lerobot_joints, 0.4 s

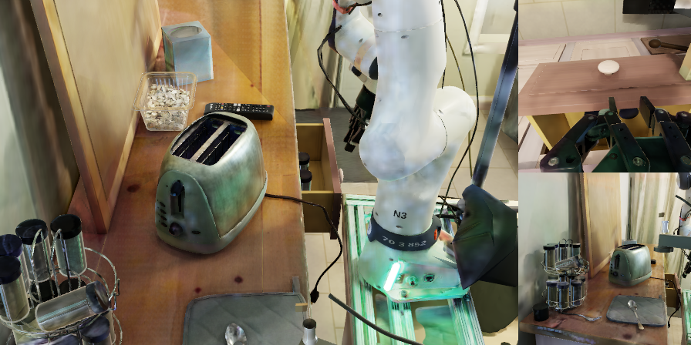R joints -42 18 -41 -145 60 145 -136, 77 -421 -62, 34 3 -94, -2 100 2, 35. Camera 213 959 874, 6 -80 -60, -100 -7 0
{"j1.pos": -41.8, "j2.pos": 17.9, "j3.pos": -41.5, "j4.pos": -145.4, "j5.pos": 60.4, "j6.pos": 144.6, "j7.pos": -136.4, "grip.pos": 40}

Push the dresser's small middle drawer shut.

{"j1.pos": -56.4, "j2.pos": 42.8, "j3.pos": -32.3, "j4.pos": -126.5, "j5.pos": 62.4, "j6.pos": 130.7, "j7.pos": -139.7, "grip.pos": 24}
